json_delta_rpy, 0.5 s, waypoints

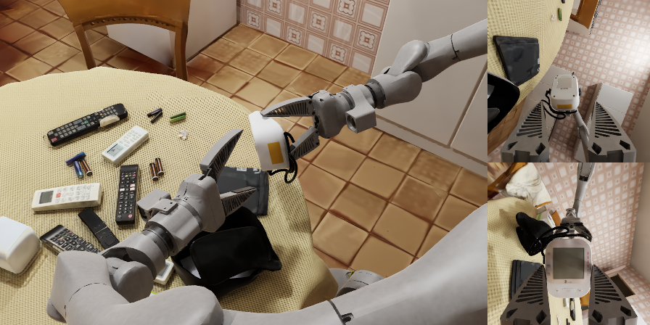R 500 -54 162, 37 93 -7, 38 -8 92, 110. L 482 59 197, 12 -98 -16, 35 -10 93, 119. Camera 90 507 865, 44 -50 -75, -75 -66 0

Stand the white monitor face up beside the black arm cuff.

{"right": {"position": {"x": 33.3, "y": -13.2, "z": -5.3}, "rotation": {"roll": -6.1, "pitch": 14.3, "yaw": -11.9}, "grip": 0.58}, "left": {"position": {"x": -0.2, "y": 8.5, "z": 5.8}, "rotation": {"roll": 0.0, "pitch": -0.1, "yaw": 0.1}, "grip": 1.00}}
